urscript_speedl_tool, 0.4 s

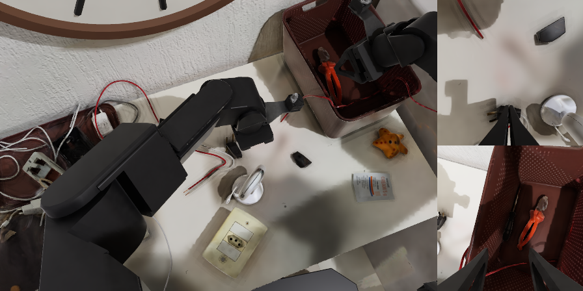R 249 659 447, -39 87 31, 77 12 63, 48. L 70 768 341, 17 98 5, 30 0 -96, 2. Base. Camera 834, 0 92 38, 100 0 0

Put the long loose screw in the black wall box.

speedl(in_tool([-0.057, -0.020, -0.054, -0.17, 0.17, 0.14]), a=5) # right
rq_move(5) # right
speedl(in_tool([-0.100, -0.058, -0.096, 0.17, 0.12, -0.66]), a=5) # left
rq_move(255) # left
set_base([0.000, 0.000, -0.003])
